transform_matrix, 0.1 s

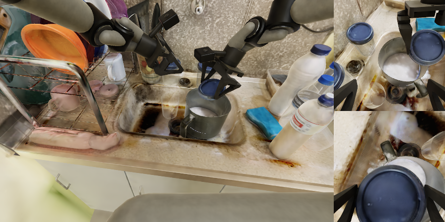R 482 -86 141, -13 38 -92, 95 30 -1, 84. L 532 28 203, 25 -78 -57, -96 -28 -4, 89. Base. Camera 65 60 462, 70 -2 -72, -1 -100 1
right matrix: -0.270 0.954 -0.129 0.482 0.875 0.299 0.380 -0.086 0.401 -0.011 -0.916 0.141; gripper: 0.084
left matrix: 0.126 -0.960 0.249 0.532 -0.562 -0.276 -0.780 0.028 0.818 -0.042 -0.574 0.203; gripper: 0.089
base: 0.000 0.000 0.000

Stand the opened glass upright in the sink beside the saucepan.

right matrix: -0.272 0.956 -0.113 0.486 0.876 0.294 0.382 -0.085 0.399 0.005 -0.917 0.141; gripper: 0.068
left matrix: 0.125 -0.960 0.249 0.532 -0.562 -0.275 -0.780 0.028 0.818 -0.042 -0.574 0.203; gripper: 0.090
